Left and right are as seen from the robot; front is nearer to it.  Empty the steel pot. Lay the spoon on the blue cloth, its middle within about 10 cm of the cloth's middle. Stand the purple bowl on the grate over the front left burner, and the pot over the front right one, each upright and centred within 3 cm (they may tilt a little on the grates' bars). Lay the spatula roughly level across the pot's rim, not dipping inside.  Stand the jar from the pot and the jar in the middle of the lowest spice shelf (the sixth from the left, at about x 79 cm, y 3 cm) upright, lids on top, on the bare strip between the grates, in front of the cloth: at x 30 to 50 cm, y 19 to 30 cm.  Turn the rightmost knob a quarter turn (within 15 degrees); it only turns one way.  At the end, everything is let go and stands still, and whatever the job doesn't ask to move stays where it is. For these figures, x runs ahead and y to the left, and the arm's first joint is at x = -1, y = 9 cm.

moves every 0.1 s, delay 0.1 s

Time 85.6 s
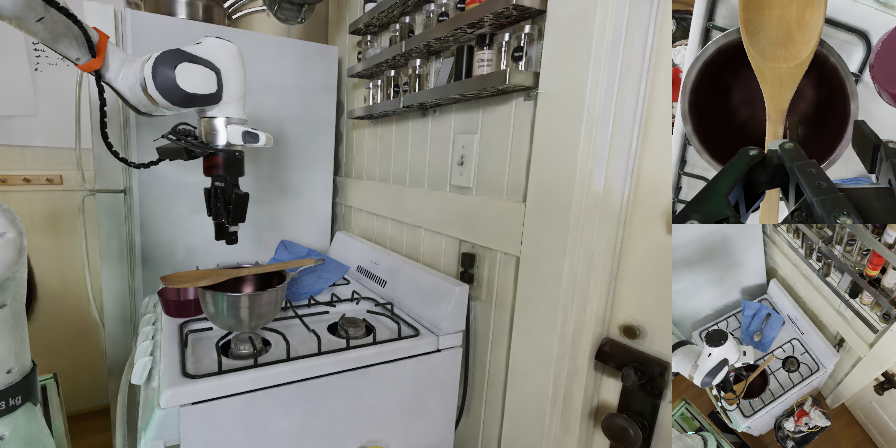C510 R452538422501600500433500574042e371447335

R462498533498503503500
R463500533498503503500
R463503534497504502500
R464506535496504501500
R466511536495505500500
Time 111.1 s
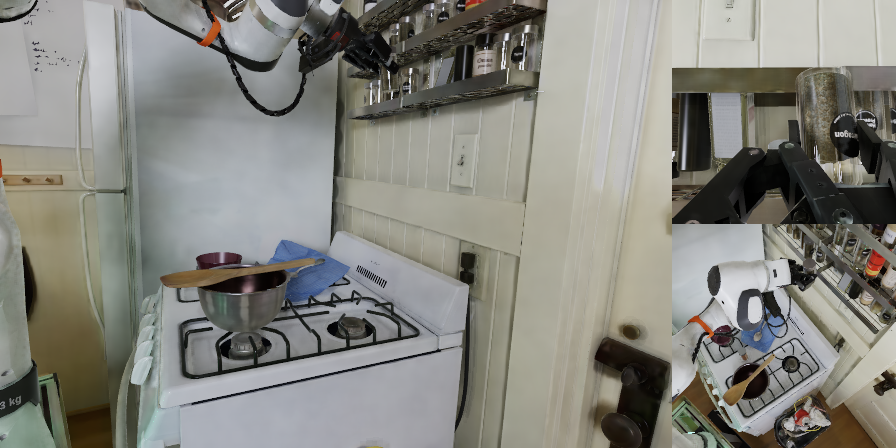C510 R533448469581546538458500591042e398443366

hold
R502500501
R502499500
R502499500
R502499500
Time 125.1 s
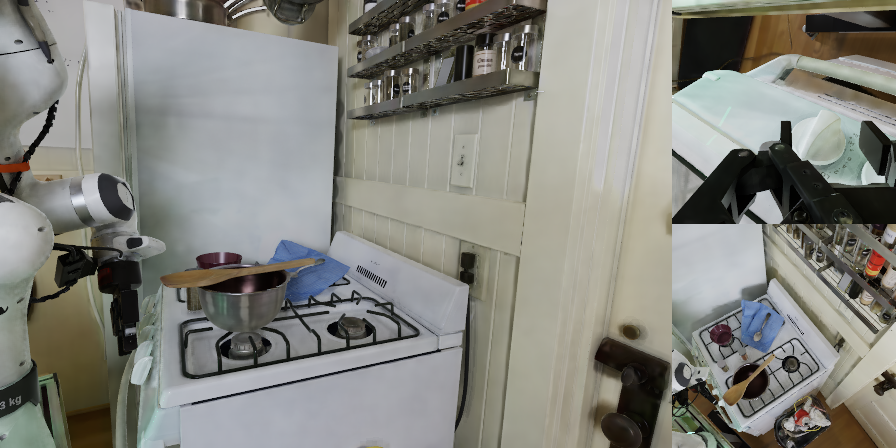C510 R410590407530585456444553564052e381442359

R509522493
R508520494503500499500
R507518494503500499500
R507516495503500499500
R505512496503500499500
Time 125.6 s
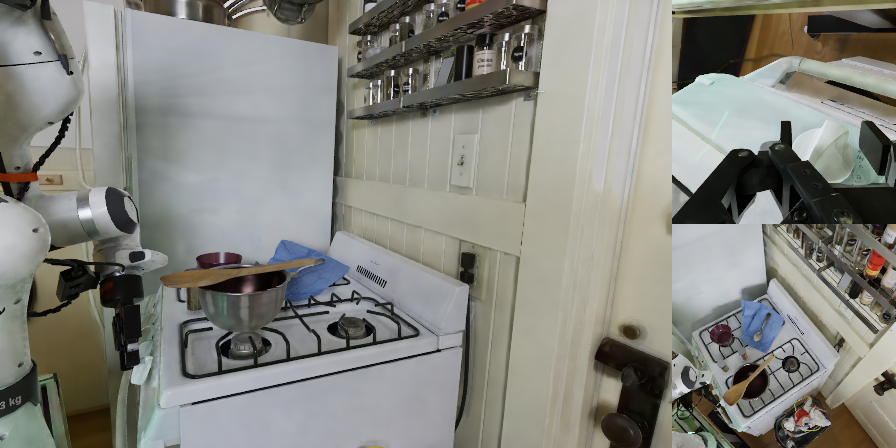C510 R412596404530584455444554563052e384442366

R504510498503501499500
R503508499503501500500
R503507500504500499500
R504506500504500499472
R504506500503500499472
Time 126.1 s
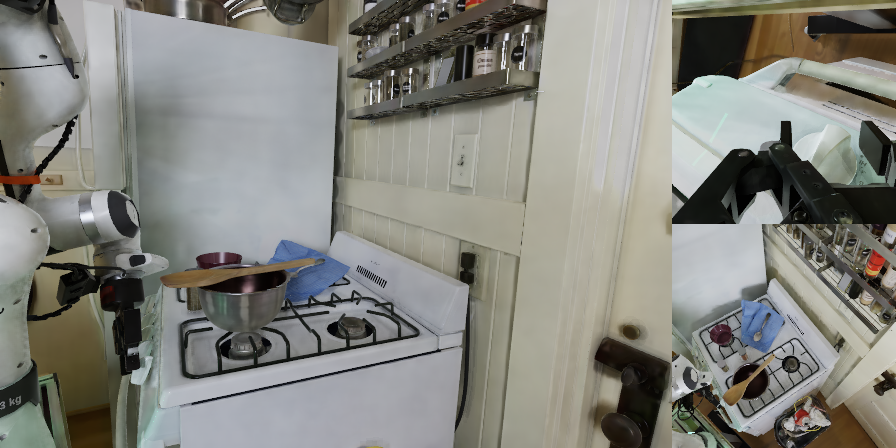C510 R412597404530584455444553563051e385442367

R503505498502500500475
R501504498502500500485
R502501498500500499493
R502500497
R502500497
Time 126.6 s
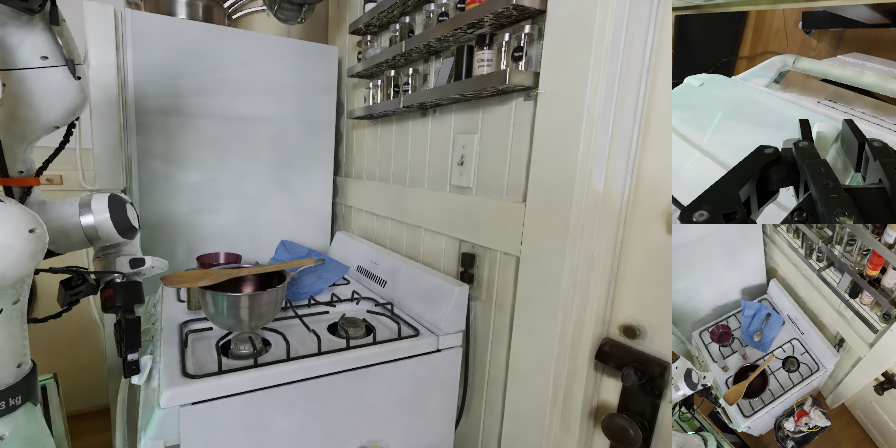C510 R413599404530585458444552565027e385442368

R503500497
R503500497
R503500497
R503500497
R503500497
R503500497497498498500
R503499497493496496500
R504499496490494494500
R504498496488493494500
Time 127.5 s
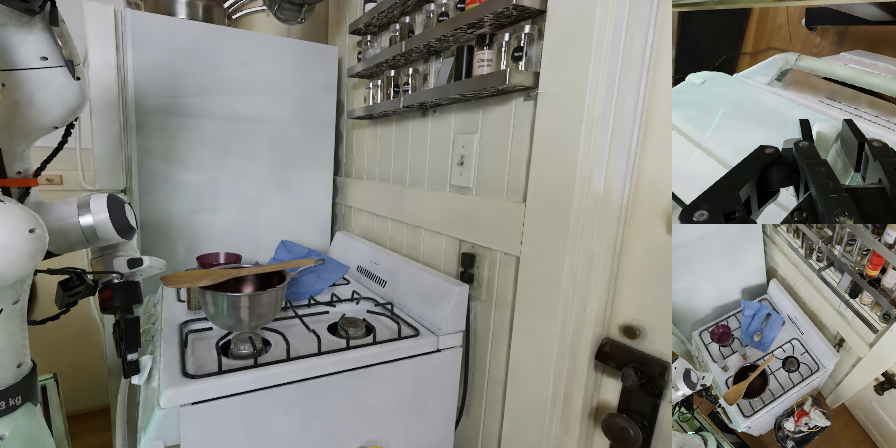C510 R413599404533584457444554563026e385443369

R504498497486493493500
R504498497485493493500
R504498497485493493500
R504497497485493492500
R504497497485493492500
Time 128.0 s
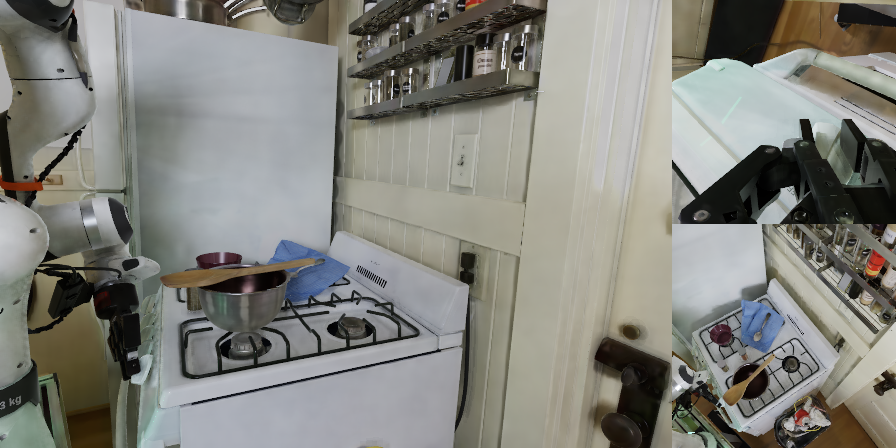C510 R413598404543576451443565551026e387444377

R504497498485493492500
R505497498485493492500
R505497498485493492500
R505496498485492492500
R505496499486492492500
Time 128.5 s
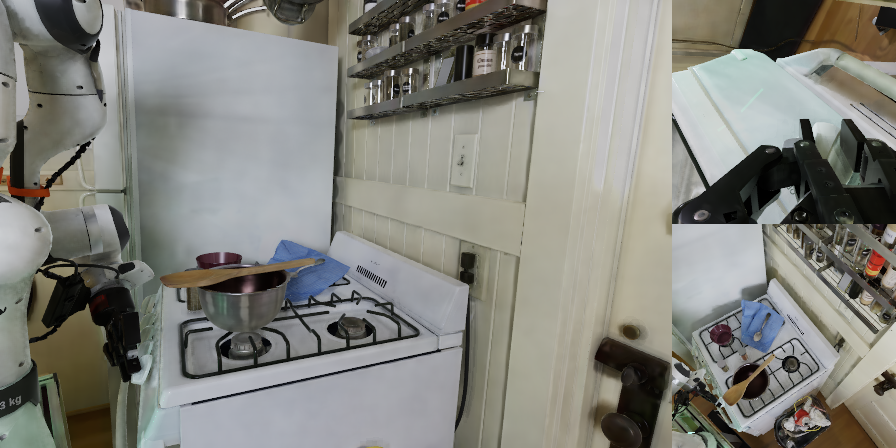C510 R413598403552566446444574537025e390447386

R505496499486492492500
R505496499486492491500
R505496499486492491500
R505496500485492491500
R505496500485492491500
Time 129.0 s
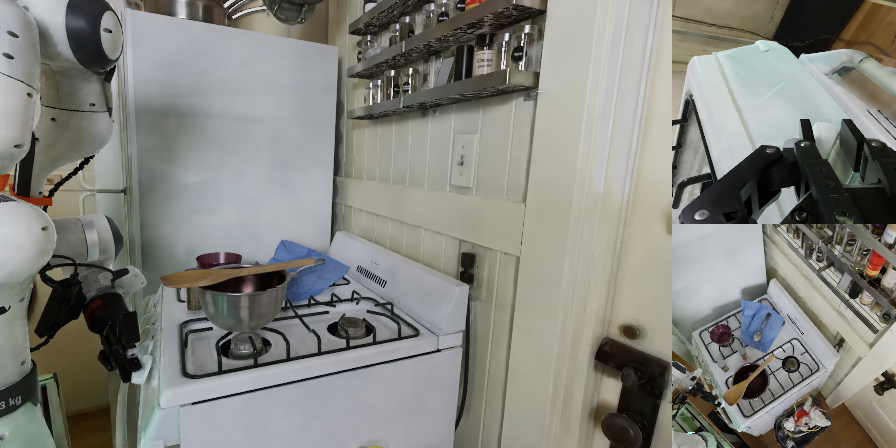C510 R414597403563553443448583519025e391452397

R504496500486492492500
R504496501486492492500
R504496501486492492500
R504495501486492492500
R504495502486491492500
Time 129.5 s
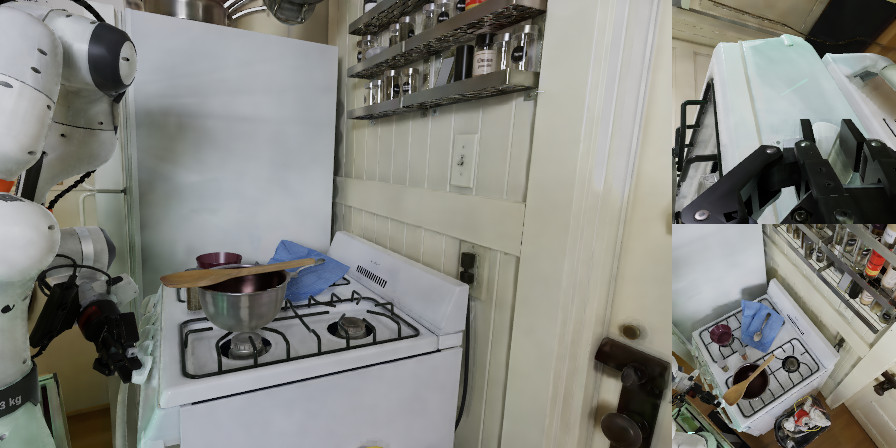C510 R414597403572540443453588502025e391457406

R504496502486491492500
R504496502486491492500
R504496502489494493500
R503496502492497495500
R503496503495499496500
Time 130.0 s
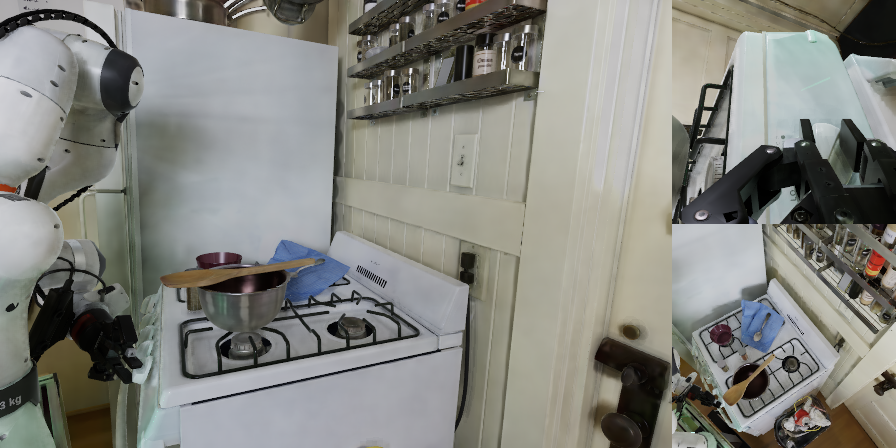C510 R415596402579529447459590487025e390463413

R502497503496499497500
R502497503497499498500
R502497503497499498500
R502497503497500498500
R502497503
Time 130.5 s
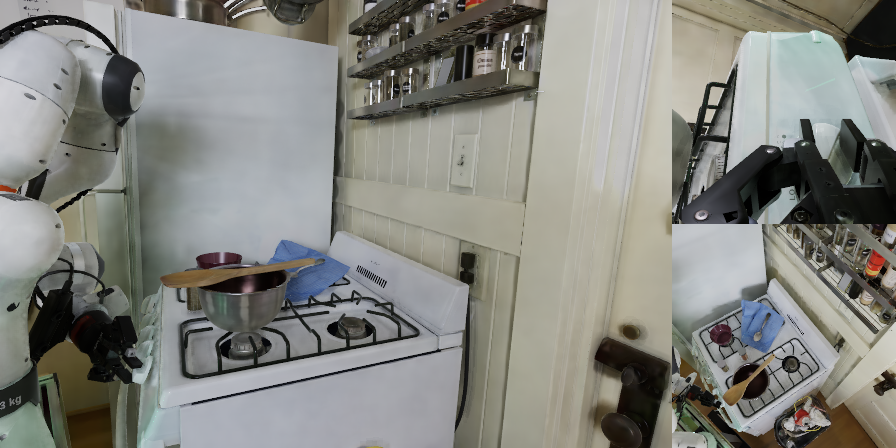C510 R415596402581526447461591484025e390465415

R502497503
R502497503
R502497503
R502497503
R502497503
R502496503496499498500
R502496504494497497500
R503495504491496496500
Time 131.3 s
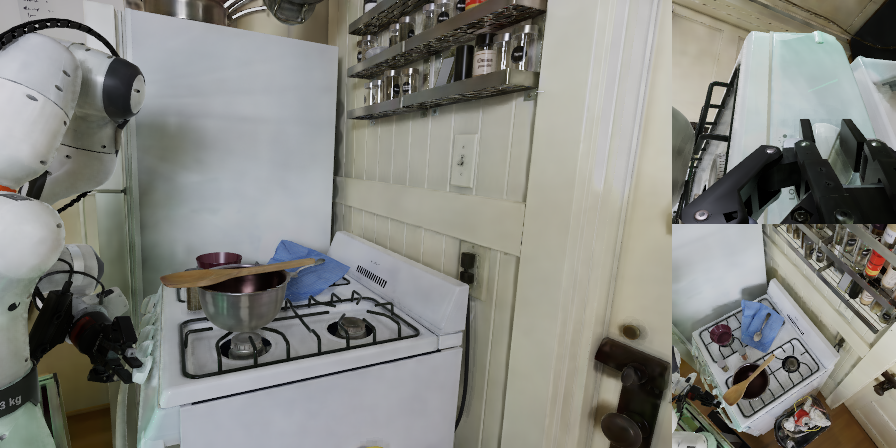C510 R415596402581524447462591483025e389466416

R503495504489495496500
R503495504489495495500
R503495505488494495500
R503495504491496496500
R502495504494497498500
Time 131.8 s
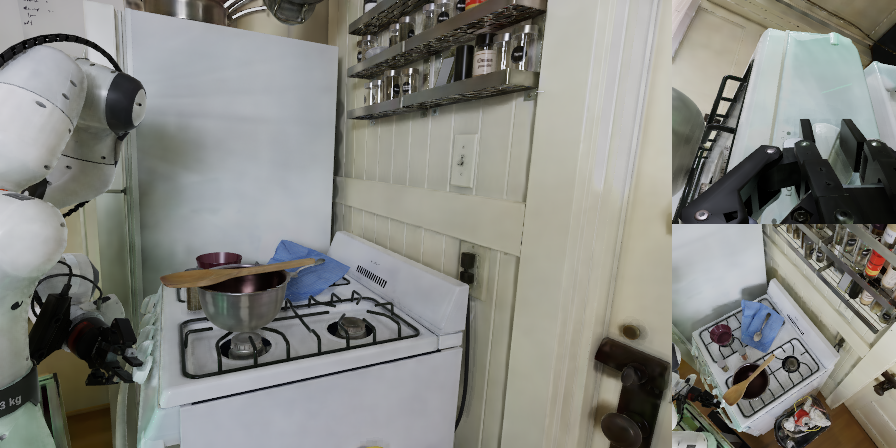C510 R415596402585515449468590472025e387471421

R502496504496498499500
R502496504497499500500
R502496504
R502496504
R502496504
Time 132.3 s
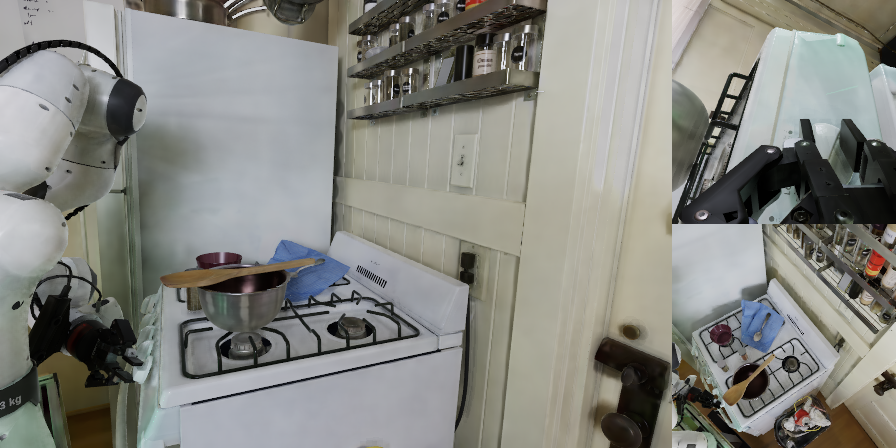C510 R415596402586512450469590469025e387473422

R502496504
R502496504
R502496504
R501497504
R500497504
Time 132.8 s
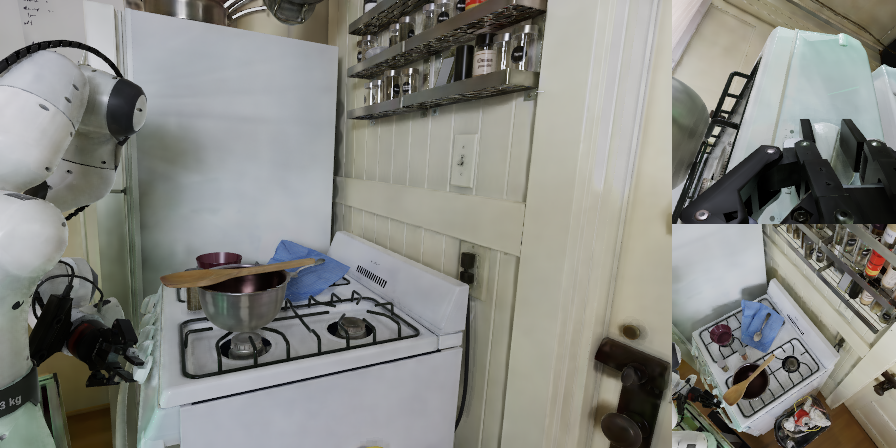C510 R416595403586512450469589467025e387473422

R499497503
R499497503
R499497503
R499497503
R499497503
R499497503
R499497503
R499497503
R499497503
R498497503501500499509
R497497502501500499509
R491496503501500500517
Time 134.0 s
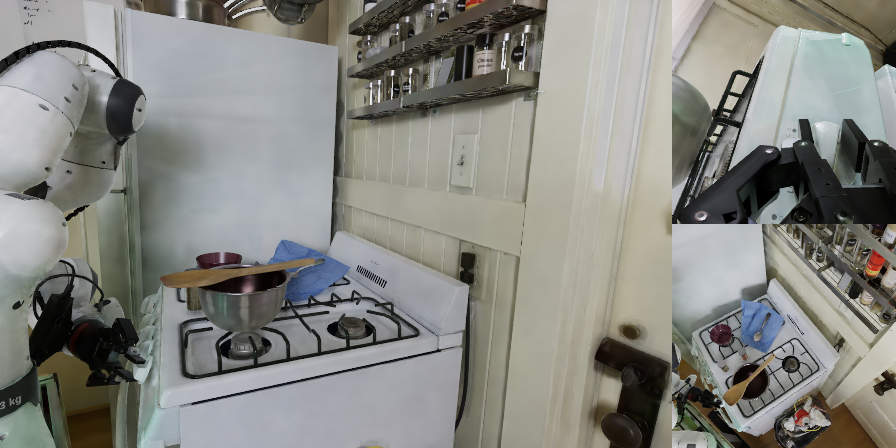C510 R416595403586511450470589467031e386473422

R484497502501500501510
R476490504501500501520
R468485503500501502512
R460476504499502502525
R456469506499503502517
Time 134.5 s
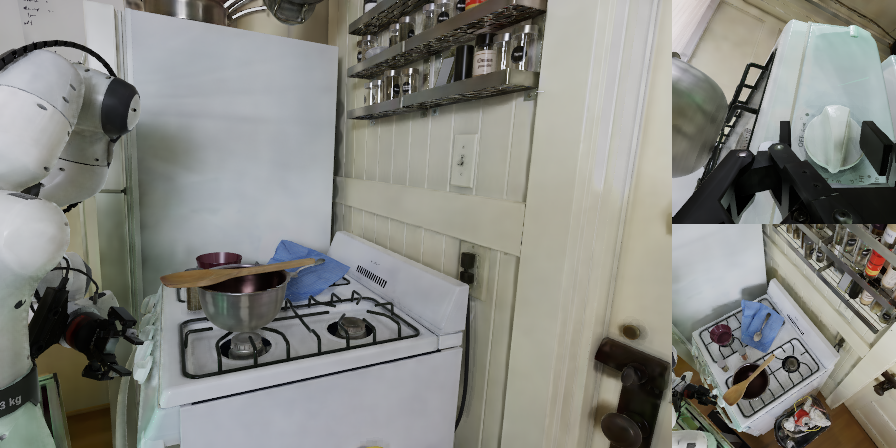C510 R411591408587509452472590467055e383472421

R467476502500503502514
R479486496500503503508
R489495490499503503500
R494500485499504502500
R495502484499504502500
